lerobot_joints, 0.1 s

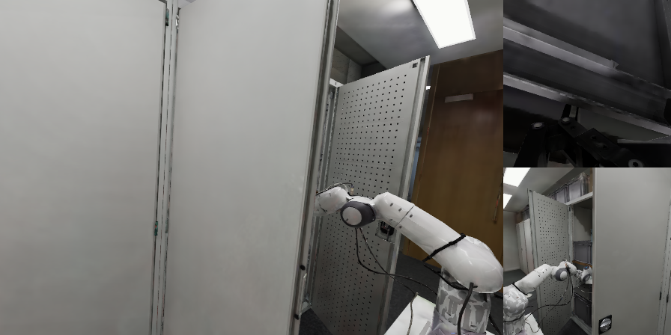R joints 11 64 -2 -61 14 163 -28, 901 143 310, 59 14 -79, -40 91 -14, 86. Camera -48 903 835, 80 -59 -9, -58 -81 9
{"j1.pos": 10.6, "j2.pos": 63.8, "j3.pos": -1.8, "j4.pos": -61.3, "j5.pos": 14.0, "j6.pos": 162.7, "j7.pos": -28.4, "grip.pos": 98}

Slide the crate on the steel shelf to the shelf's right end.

{"j1.pos": 12.9, "j2.pos": 59.8, "j3.pos": -4.2, "j4.pos": -68.7, "j5.pos": 13.8, "j6.pos": 160.2, "j7.pos": -25.3, "grip.pos": 98}
